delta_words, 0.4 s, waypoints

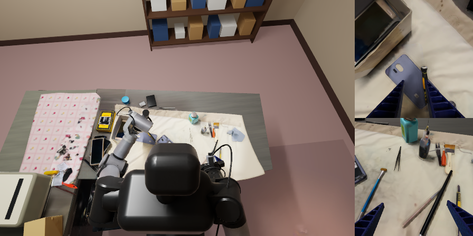R 179 1140 263, -13 60 79, 98 -2 18, 103. L -242 1137 458, -19 94 29, 80 -2 59, 36. Camera 1243, 0 90 43, 100 0 0

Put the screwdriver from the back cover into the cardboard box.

L right 48 down 39 near 13 tipnear 2 ccw 4 close 1
